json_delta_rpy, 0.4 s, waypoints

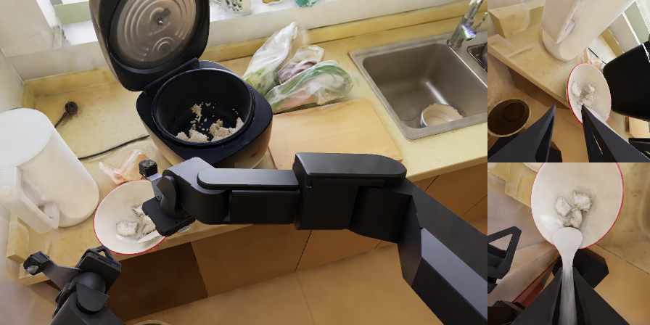R 421 143 131, 0 37 -93, 43 -84 -33, 16. L 408 284 102, 78 0 -62, 42 -74 53, 40. Camera 113 71 773, 54 -15 -83, -27 -96 0

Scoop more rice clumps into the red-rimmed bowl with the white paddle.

{"right": {"position": {"x": 27.3, "y": 6.3, "z": 103.6}, "rotation": {"roll": -4.7, "pitch": 0.8, "yaw": -4.2}, "grip": 0.00}, "left": {"rotation": {"roll": -0.1, "pitch": 0.0, "yaw": 0.0}}}
